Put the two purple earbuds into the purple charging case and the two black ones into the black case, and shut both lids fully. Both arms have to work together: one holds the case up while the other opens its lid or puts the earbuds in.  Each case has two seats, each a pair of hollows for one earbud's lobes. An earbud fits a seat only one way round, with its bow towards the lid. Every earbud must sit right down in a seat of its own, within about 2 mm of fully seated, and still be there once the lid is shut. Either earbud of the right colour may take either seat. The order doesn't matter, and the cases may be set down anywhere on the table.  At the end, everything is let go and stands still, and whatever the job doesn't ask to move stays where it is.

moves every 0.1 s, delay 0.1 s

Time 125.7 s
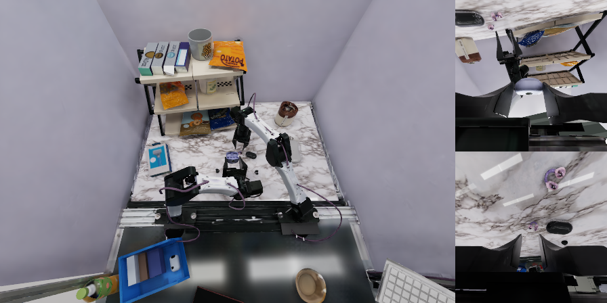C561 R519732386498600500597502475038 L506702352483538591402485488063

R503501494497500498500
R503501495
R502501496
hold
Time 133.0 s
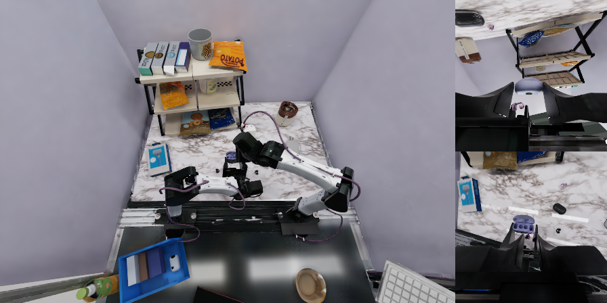C561 R514687351472571565596516525027 L506702352483538591402485488063

R490490510507502508500
R490489508507502508500
R490490508506502508500
R491492508506502507500
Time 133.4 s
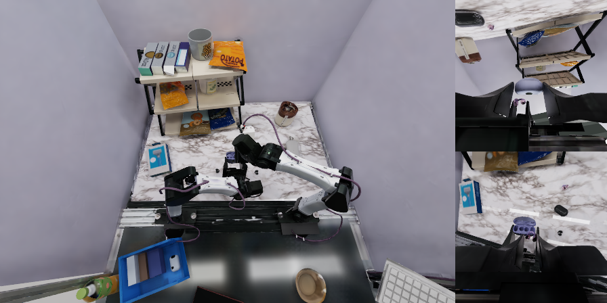C561 R513689352471570566596517524027 L506702352483538591402485488063

R491490507506501507500
R492487507506501507500
R493485506506501506500
R493484506505501506500
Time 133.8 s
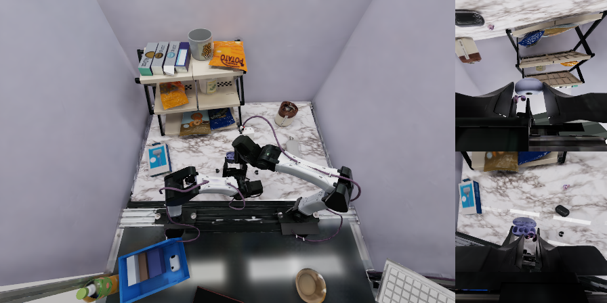C561 R513690353471569566595517524027 L506702352483538591402485488063

R494484506505502506500
R494484506505502506500
R494485505505501506500
R495487504504501505500
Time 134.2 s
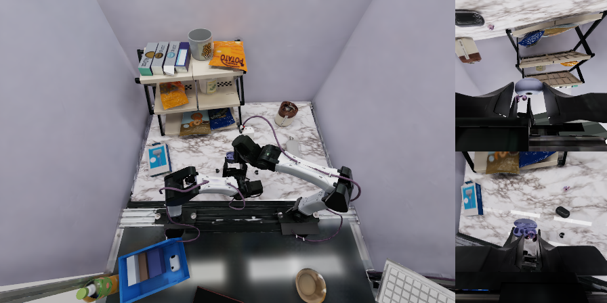C561 R512689354470567568595518524027 L506702352483538591402485488063

R497490502503501504500
R498495501
R499499500
hold
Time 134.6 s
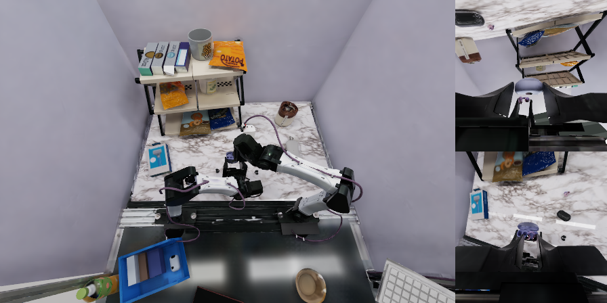C561 R512686355468563570595521524027 L506702352483538591402485488063

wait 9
R499505500
R499509501498500499500
R498512503
R497516504
R496520503
R495522503
R496520503
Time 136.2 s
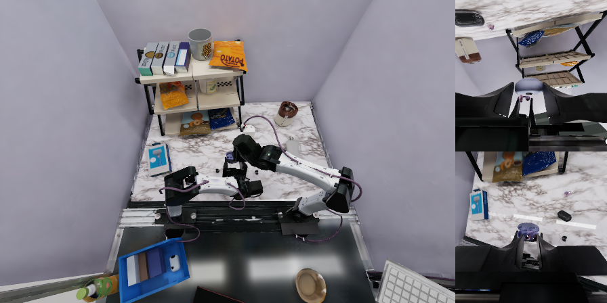C561 R511689355469564570595521523027 L506702352483538591402485488063

R496517502
R497516501
R497517498
R498517497
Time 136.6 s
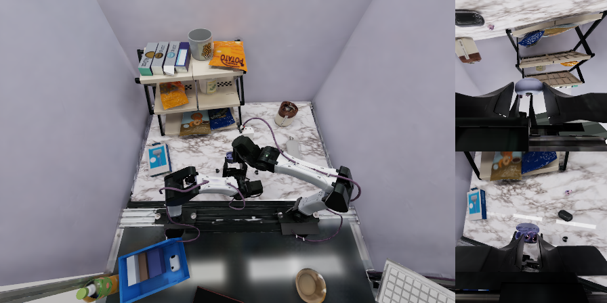C561 R511691355469564570595521523027 L506702352483538591402485488063

R497515496
R498513497
R498511497
R499510497
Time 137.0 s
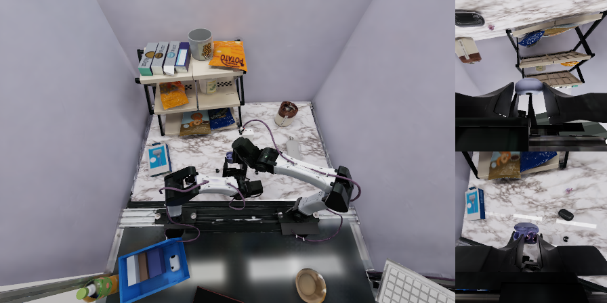C561 R511693355469564570595521523027 L506702352483538591402485488063

R499508497
R499508497
R499508497
R499508497
R499507497
R499505498
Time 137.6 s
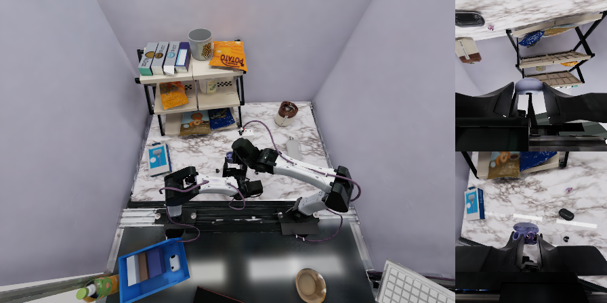C561 R511694355469564570595521522027 L506702352483538591402485488063

R499504498
R499503498
R499503499
R499502499
R499502499
R499502499
R499502499
R500502499
hold
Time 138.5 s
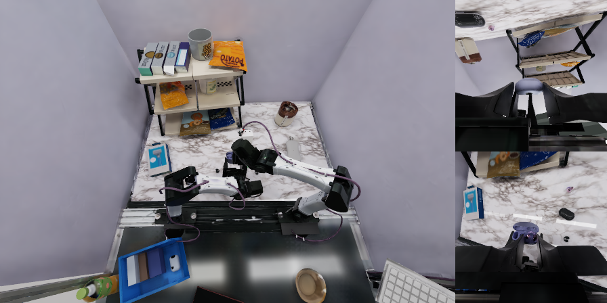C561 R511695355469564570595521523027 L506703352483538591402485489063

hold
hold
R500501499499500500514
hold
hold
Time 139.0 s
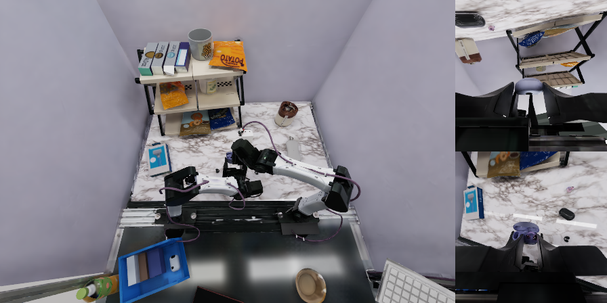C561 R510695355469564570595521523040 L506703352483539591402485489063

R501501500499500499492
R501501499499500499492
R502500500499500499493
R501500500
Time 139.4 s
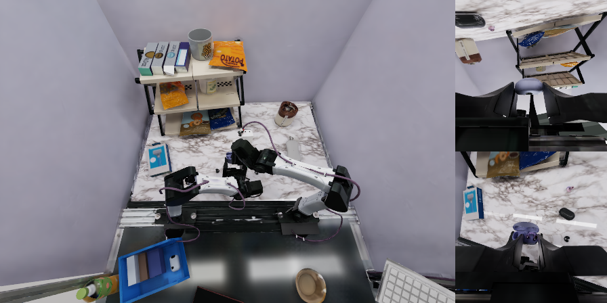C561 R510695355469564570595521522033 L506703352483539591402485488063

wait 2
R501493504
R501485508
R503478506
R503471503
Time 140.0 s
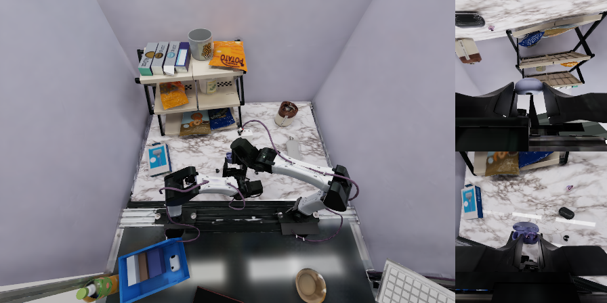C561 R510694355470568567595520523032 L506702352483538591402485488063

R504468499503500502500
R507467496504501501500
R517470508504499501500
R527470520505496501500
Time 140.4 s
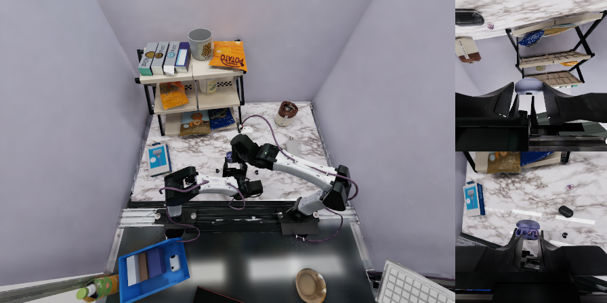C561 R511690353470570565595519524032 L506702352483538591402485488063

R528471526506496501500
R529478534507494501500
R523488535507490500500
R521496539507487500500
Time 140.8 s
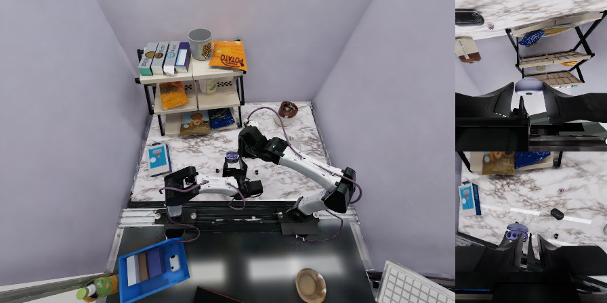C561 R520688360469572562595518527032 L506702352483538591402485488063

R515495533508489501500
R509504532509488500500
R503510532509486499500
R504519538509485499500
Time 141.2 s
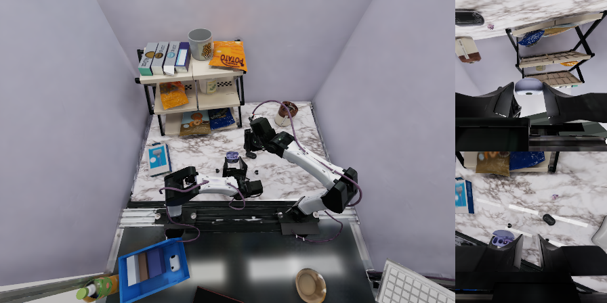C561 R525692367463572559592517537032 L506702352483538591402485488063

R505515535508489499500
R504516536509488499500
R502514536511487499500
R503518540511486499500
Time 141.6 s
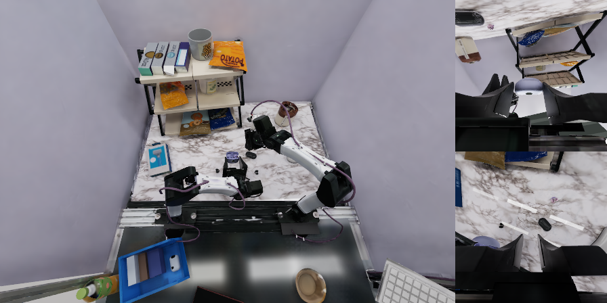C561 R527700374461574555589514544032 L506702352483538591402485488063

R505515536510489499500
R504516536510489499500
R503516536511487499500
R504520540512486499500
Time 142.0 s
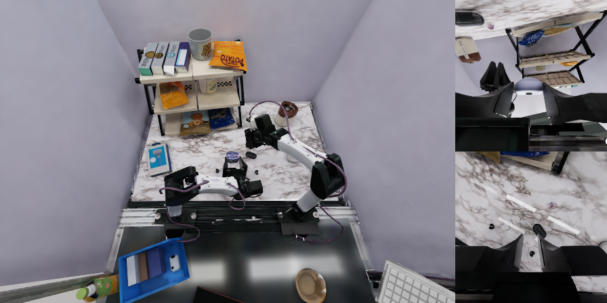C561 R529709382457575550583512555032 L506702352483538591402485488063

R505516535511489499500
R505516535511489499500
R503514536511488499500
R504515539512488499500
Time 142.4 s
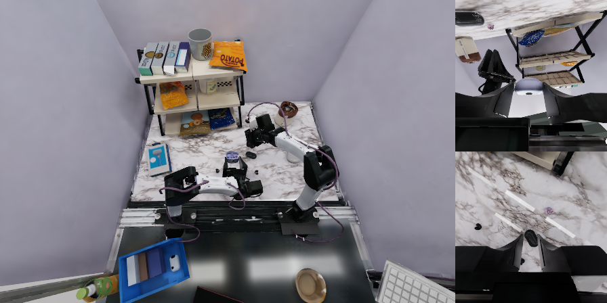C561 R531720388454576546577509563032 L506702352483538591402485488063

R504512538511490499500
R503505537512492500500
R501495535513493501500
R500492534514494502500
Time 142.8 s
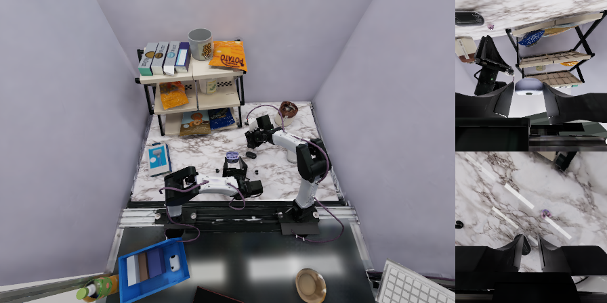C561 R533729394452578541572508569032 L506702352483538591402485488063

R501492531512495502500
R502493528511496502500
R501492527511497501500
R501491526511497501500
